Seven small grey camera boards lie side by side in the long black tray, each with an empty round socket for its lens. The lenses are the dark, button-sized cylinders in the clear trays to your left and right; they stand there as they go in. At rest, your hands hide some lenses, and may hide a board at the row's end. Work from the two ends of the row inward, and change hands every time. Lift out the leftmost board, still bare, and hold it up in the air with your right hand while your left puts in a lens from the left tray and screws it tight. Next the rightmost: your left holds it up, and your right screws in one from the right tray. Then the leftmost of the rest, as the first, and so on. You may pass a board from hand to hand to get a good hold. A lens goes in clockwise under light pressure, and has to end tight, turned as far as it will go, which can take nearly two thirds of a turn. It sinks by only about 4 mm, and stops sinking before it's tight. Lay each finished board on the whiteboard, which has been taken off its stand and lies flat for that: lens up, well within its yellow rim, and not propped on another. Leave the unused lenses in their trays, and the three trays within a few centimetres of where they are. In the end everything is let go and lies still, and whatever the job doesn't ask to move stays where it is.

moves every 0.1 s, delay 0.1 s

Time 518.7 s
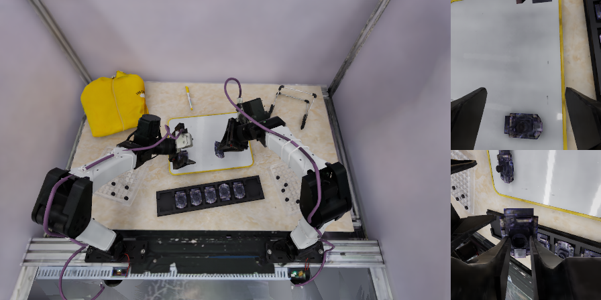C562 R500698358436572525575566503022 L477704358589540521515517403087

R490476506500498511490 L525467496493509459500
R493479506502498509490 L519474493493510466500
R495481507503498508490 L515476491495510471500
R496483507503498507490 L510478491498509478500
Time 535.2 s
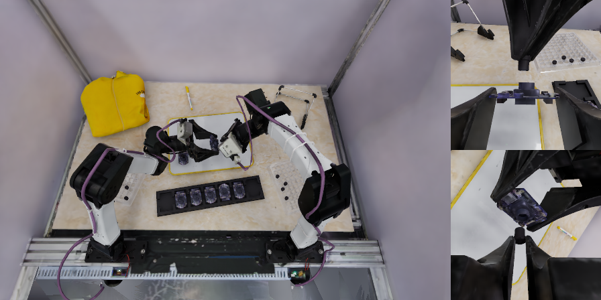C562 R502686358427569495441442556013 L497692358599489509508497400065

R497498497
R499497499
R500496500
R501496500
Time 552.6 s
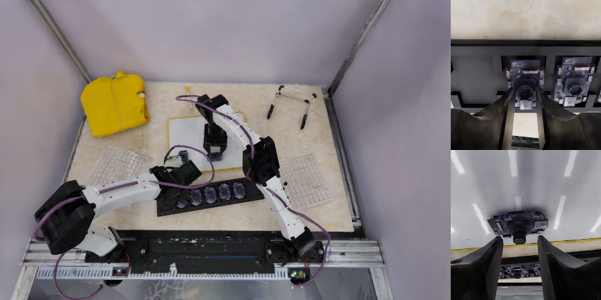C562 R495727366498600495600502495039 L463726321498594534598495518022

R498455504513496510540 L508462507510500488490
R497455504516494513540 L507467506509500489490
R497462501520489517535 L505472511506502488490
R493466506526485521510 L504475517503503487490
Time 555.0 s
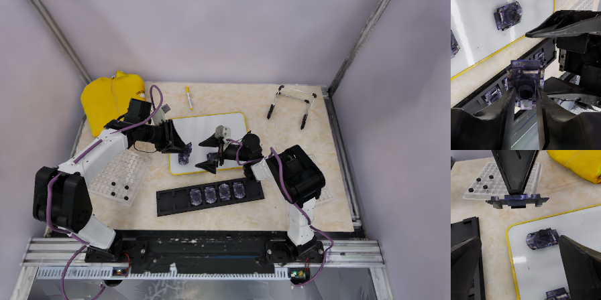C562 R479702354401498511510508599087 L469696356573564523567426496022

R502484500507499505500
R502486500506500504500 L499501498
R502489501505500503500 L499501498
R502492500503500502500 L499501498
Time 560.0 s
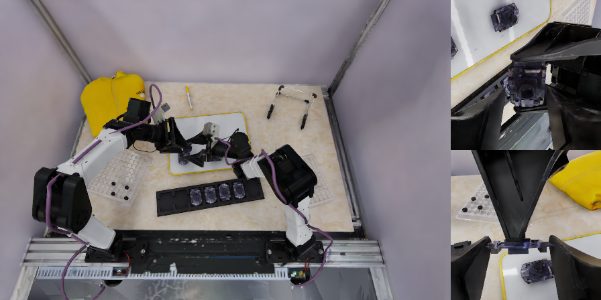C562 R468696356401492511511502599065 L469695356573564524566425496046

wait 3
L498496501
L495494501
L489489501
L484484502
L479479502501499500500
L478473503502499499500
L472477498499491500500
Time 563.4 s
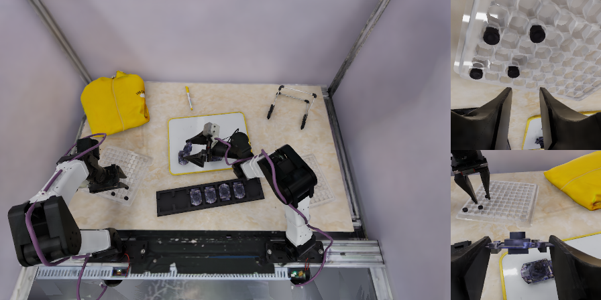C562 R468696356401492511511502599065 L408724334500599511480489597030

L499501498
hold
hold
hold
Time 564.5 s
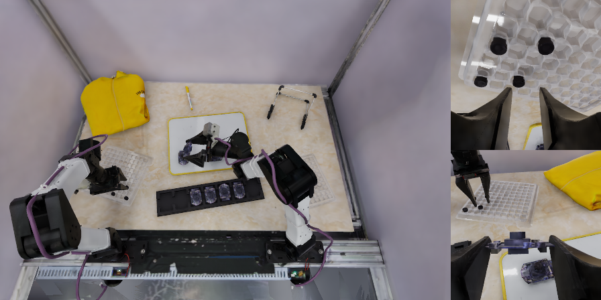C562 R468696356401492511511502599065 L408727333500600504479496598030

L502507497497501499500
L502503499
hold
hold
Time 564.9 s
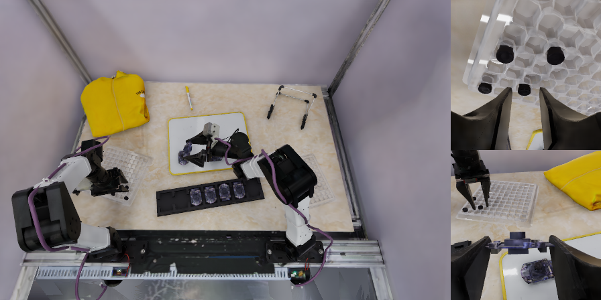C562 R468696356401492511511502599065 L408729331501600500479500598030

hold
L501500501501501500470
L501500501500501500470
L501500501500501500482
L501500500500501500488
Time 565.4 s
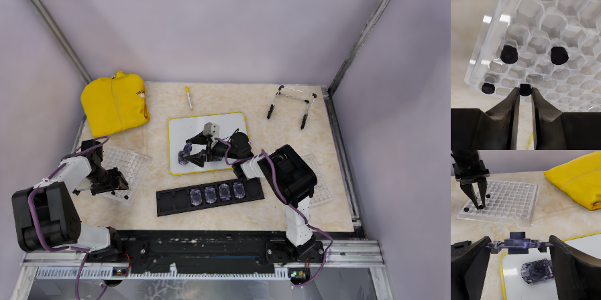C562 R468696356401492511511502599065 L408729331501600500479500598013

L500500500500500500488
L500500500500500500488
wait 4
L500497501502500500490
L500494502503500500490
L499487503506500501490
L500481505509500502490
L501474506511501502490
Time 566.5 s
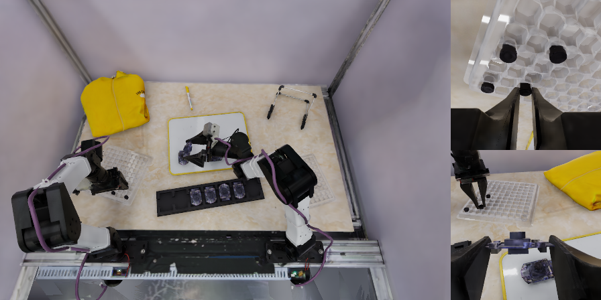C562 R468696356401492511511502599065 L408728332500600502479498598013

L503472506511501501490
L514470508506501494490
L526467511503501488490
L543459520499503478490
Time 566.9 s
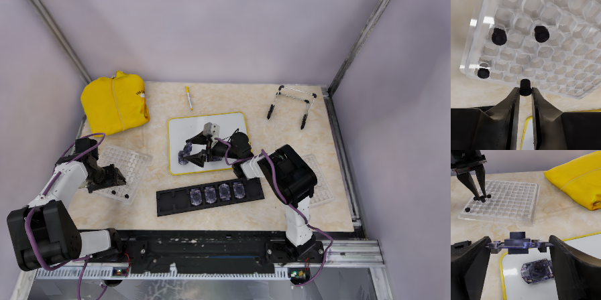C562 R468696356401492511511502599065 L408721334499599512479488597013

L556454526497503471490
L568451528492503464490
L576449526490503460490
L580445524488503457490
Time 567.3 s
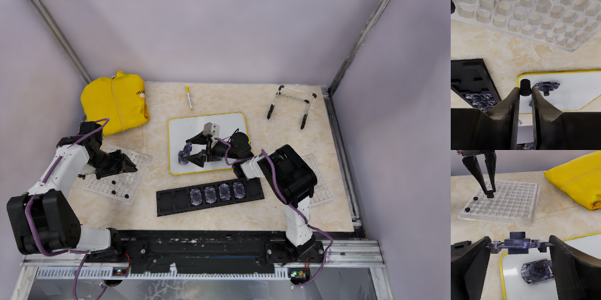C562 R468696356401492511511502599065 L422710344522597510483494598013

L580442524488502456490
L576445520488501458490
L572448518488500460490
L562458512488498467490
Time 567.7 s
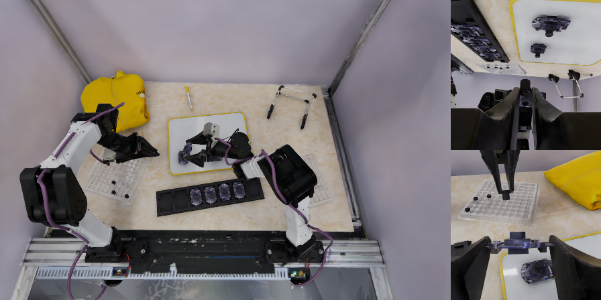C562 R468696356401492511511502599065 L443698353554584500488508599013

L553466510489497473490
L539478506490495481490
L529486505492493486490
L521490506495493490490
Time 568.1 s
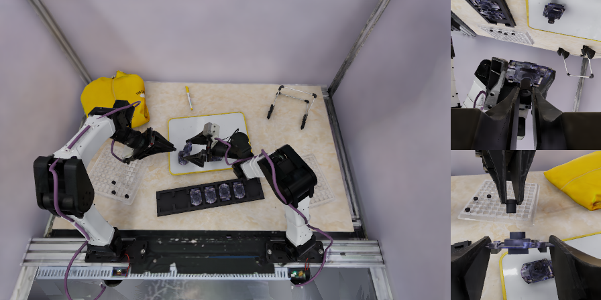C562 R468696356401492511511502599065 L458693354569572492490520597013

L518495504495493492490
L514495501496495493490
L511492500497497494490
L508489500498498494490
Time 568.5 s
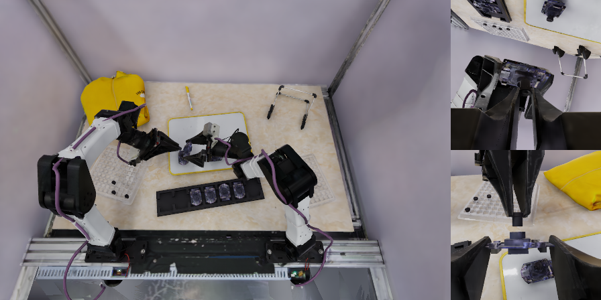C562 R468696356401492511511502599065 L461695355571570493486525596013

L507488500499498494490
L507488499499499494490
L507488499499499494490
L506489498499500494490
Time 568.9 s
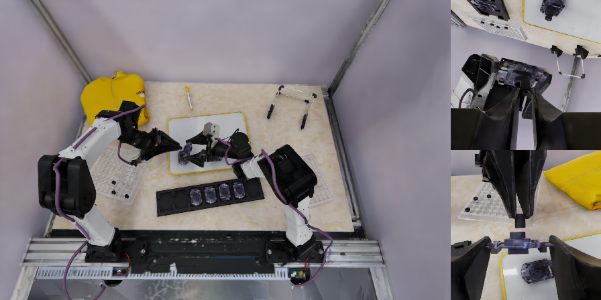C562 R468696356401492511511502599065 L462695356572569493484526595013

L504491498500500495490
L502493499501500497490
L500495499
L500497499
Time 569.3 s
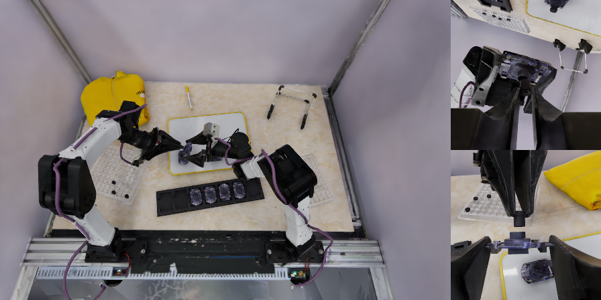C562 R468696356401492511511502599065 L463693355575566493485527595013

hold
hold
hold
hold
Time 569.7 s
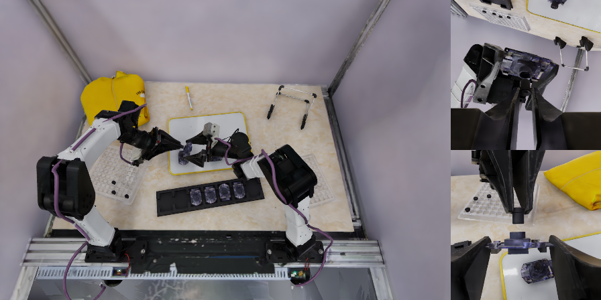C562 R468696356401492511511502599065 L463692355575566493485526595013

hold
L499502500
L499502499
L501504499
L503505499
L505505500
L506505500
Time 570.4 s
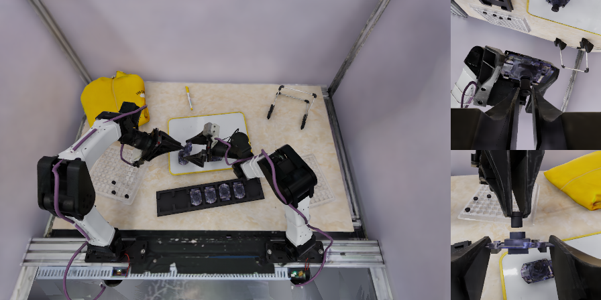C562 R468696356401492511511502599065 L464693355575566493486527595013

L505504501
L504504500
L503503500
L502502500
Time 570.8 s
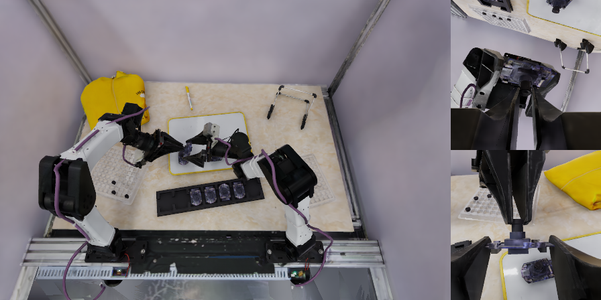C562 R468696356401492511511502599065 L465694355575565493485527595013

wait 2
L501501500504504501490
L501501501509508500490
L501502502518516499490
L501502503525522499490
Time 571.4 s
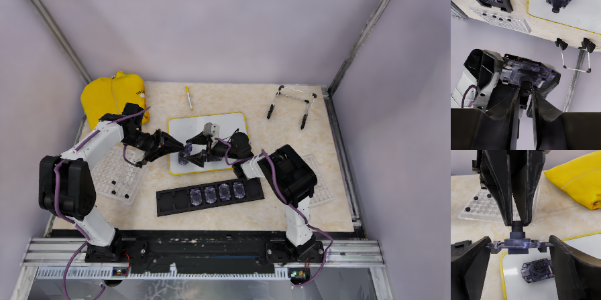C562 R468696356401492511511502599065 L465694355575566493488524596013

L502502505534531497490
R500499502 L502502507541537497490
R500499502 L502501507548544496490
L503500506553548495490
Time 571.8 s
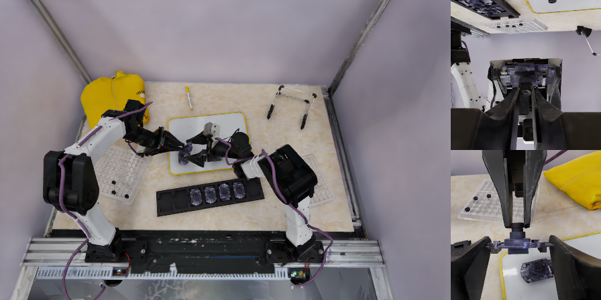C562 R468696356401492512511502599065 L466694356575566494514494599013

L503500505556551495490
R499500498 L504500503558553495490
R498500498 L505499502559553494490
R498500498 L506499502560554494490
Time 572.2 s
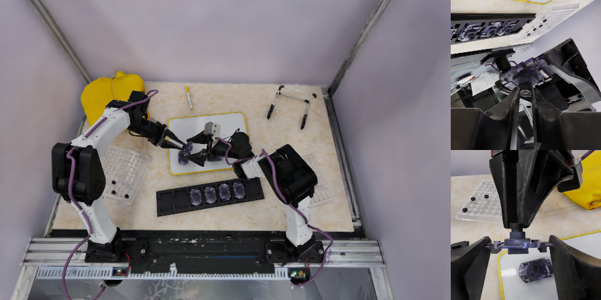C562 R468696357401492513513502599065 L467694357575566493552449569013

R498500498 L506499501559554494490
R498501498 L507499500560555494490
R498501499 L508500499560556494490
R499501499 L508500498561557494490
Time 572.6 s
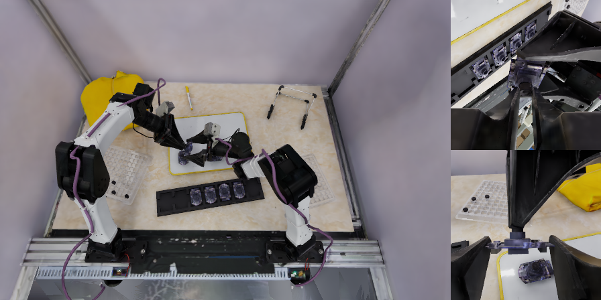C562 R468696356401492511512500599065 L468693357574566493567426506013

L508499498562558494490
R499499500 L508497497562558494490
R499495500 L508493496564558494490
R499494500502500502490 L507492495564558494490
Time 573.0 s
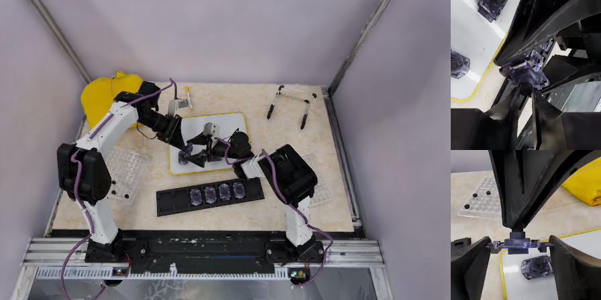C562 R468697356401494511511503599065 L468694356574566492549437440013

R499495500 L507493494564558493490
R499497501 L507495494563558493490
R501498502 L508497495562558493490
R501499503 L508498495562559493490
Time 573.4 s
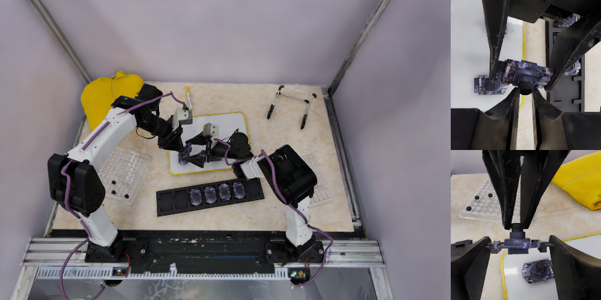C562 R468696355401492510510502599065 L467693354573568493507482402013

R502499504 L508498495559556493490
R502499504 L507499495555553494490
R501499504 L508499496546545495490
R501499504 L508499496538538496490
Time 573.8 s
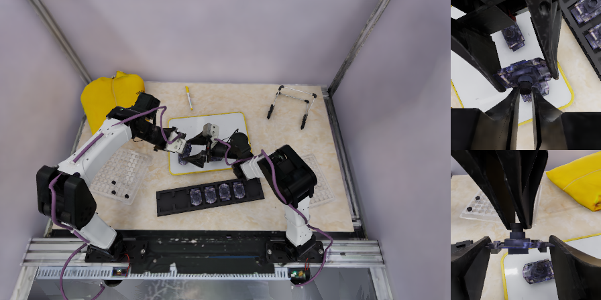C562 R467696355401492510510502600065 L467693353573568494462534414013

R501500504 L508499496525527496490
R501499503 L508498496516519497490
R500499503 L508498496509513497490
L508499495505509497490
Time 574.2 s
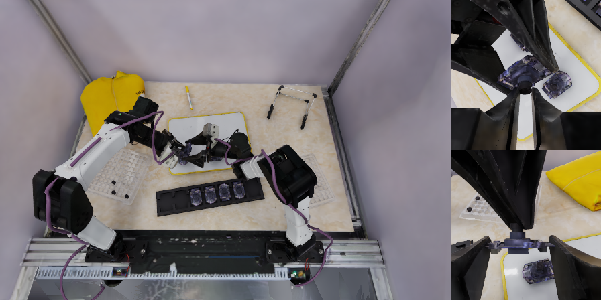C562 R468696355401492510510502599065 L467693354572569494446552434013

L507499494503508497490
L507499494502507497490
L507499494501506497490
L507499494500504497490
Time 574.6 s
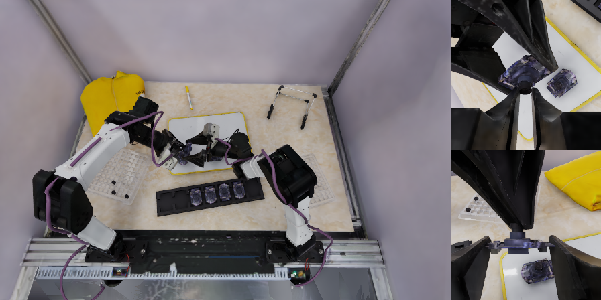C562 R468696356401492511511502599065 L467693354572569495443554438013

L507499495499504497490
L506499495499503497490
L506499495499503497490
L506498495499503497490
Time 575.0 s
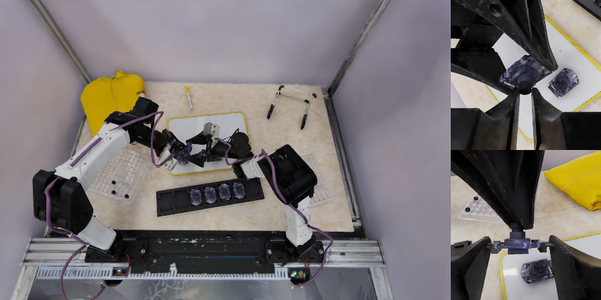C562 R468696356401492511511502599065 L467693354572569495443555440013

L506499495498503497490
L506499495498502497490
L506499495498502497490
L506499495498502497490
L506499495498502497490
R500500500500500500524 L506499494498502497490
R500500500500500500524 L506499494498502497490
R500500500500500500523 L505499494498502497490
R501504497 L496500502
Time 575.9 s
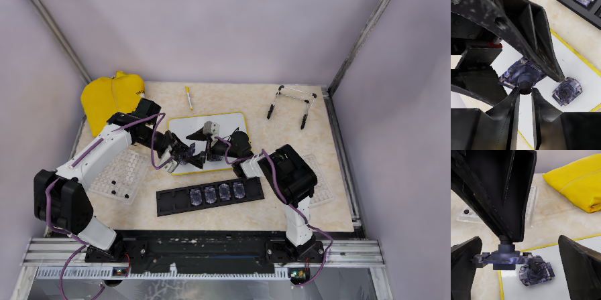C562 R468695357401491511511501599087 L470693352574566491442558443013

R501505498 L492502504498496502490
R502505498 L492502504498496502490
R501505498 L492502504498496502490
R501505498 L493502503498496503490
R501505498 L494502503498496503490
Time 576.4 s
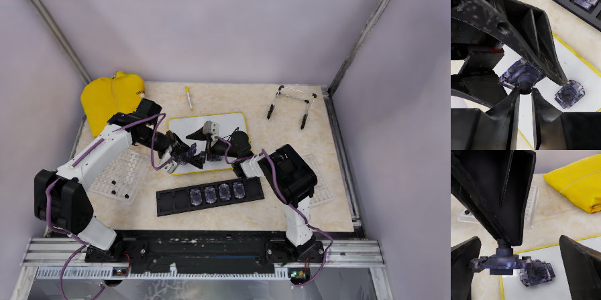C562 R467695356401491511511502599088 L471692352575565490442559444013

R505506497 L493501502498496503490
R509506497 L492500503498496503490
R517506496 L491498503497496503490
R523503495 L490494505498496502490
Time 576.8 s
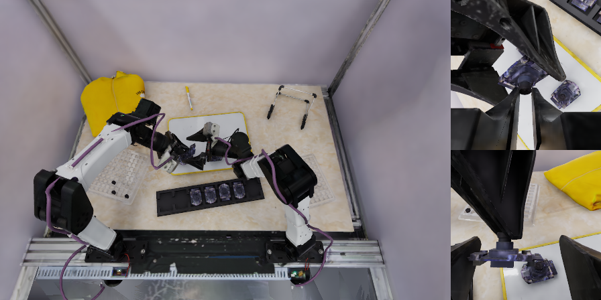C562 R468696356401492511511503599088 L470693351575566490442556441013

R530500496501500500500 L490491506498496502490
R533496496502500500500 L490489507498496502490
R532495489498504496500 L494492513500495505490
R529496481494506492500 L497497520502495508490
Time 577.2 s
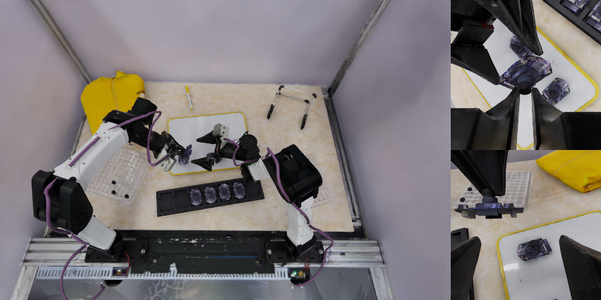C562 R478700357402495518518506598088 L467691350574566488443552436013

R529502476487513485500 L502509533505494516490
R529510477480520480500 L504521543507493524490
R534525477472528473460 L507531554509491533490
R537539473465532468460 L507535561511490539490
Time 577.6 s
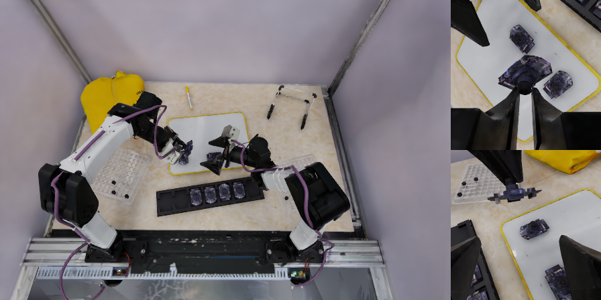C562 R487695352406507533534512593082 L469693356567573490441545433013

R543551471459536464461 L504536567513488542490
R550559469455540461487 L499537568514487544490
R553559469454541461491 L494537563513487543490
R554551470456542463500 L491535558513487542490
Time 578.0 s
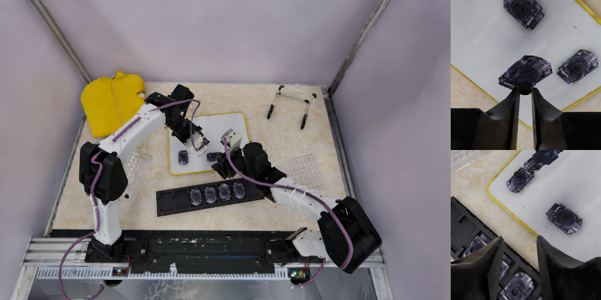C562 R497703345429546553567523570037 L476705371540592497432527432013

R553544470461539467500 L488532546510490535490
R550541470465537470500 L485528535508492530490
R541539472470530475500 L483523521506494523490
R532534474475524480500 L484518514505496517490
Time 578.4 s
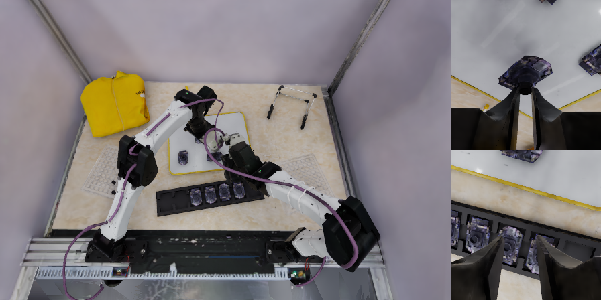C562 R510713339468580551593516534036 L477717382513599501431510428013

R520522480484515488500 L486515510504498513490
R509513487490509494500 L491514511504499510490
R501506492494505498500 L494514512505500509490
R497504494496503500500 L495513513505500508490
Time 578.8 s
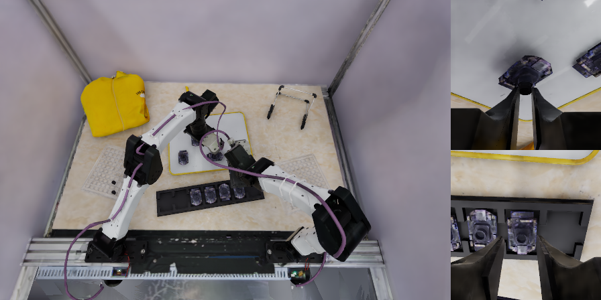C562 R518720334487590542598506517036 L474723382504600498432501426013

R496503495496502500500 L496506513507500507490
R495502496497501500500 L497501514508501506490
R495502496497500500500 L497498514508501505490
R494502496497500501500 L497498514508501505490
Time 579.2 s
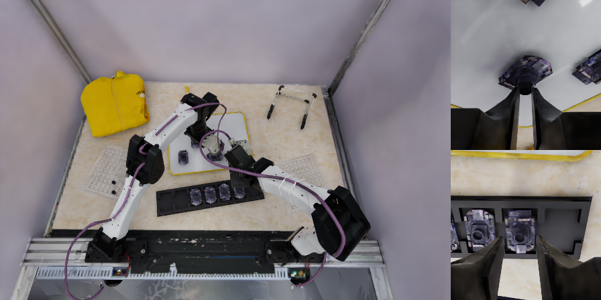C562 R518720334489590541599505515036 L474726381502600496432499426013

R495502496497500501500 L497498514508501505490
R497501497 L497498514508501505490
R497500498 L498499513508501505490
R497500498 L499499512507501504490
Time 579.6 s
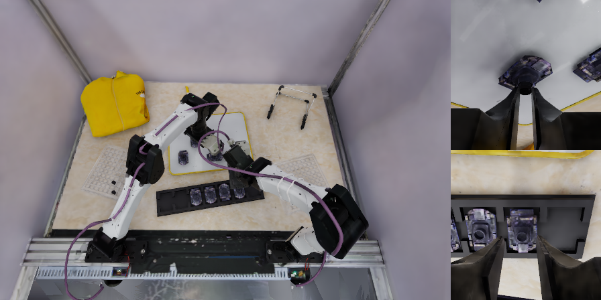C562 R517721333489591540599505515036 L473725382501600498432499426013

R498500499 L500499509505500503490
L500500506
L499501503
hold
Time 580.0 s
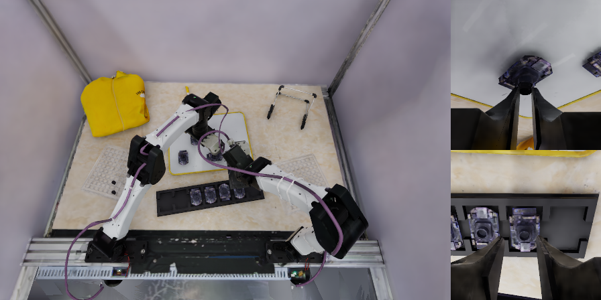C562 R517721333488591539599506515036 L474725385498600503432501427013

hold
hold
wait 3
R501503499499500499500
R501505499 L499501499
